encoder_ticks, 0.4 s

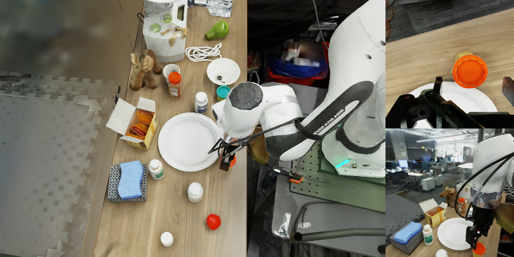R joints 4 -3 19 -155 0 152 28, 376 161 88, 0 0 -100, 9 100 0, 72. Camera 387 543 1000, 12 -43 -89, -97 -26 0
2094,2013,2268,286,2047,3775,2361,72

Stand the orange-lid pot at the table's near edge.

2086,2077,2264,282,1991,3838,2401,72
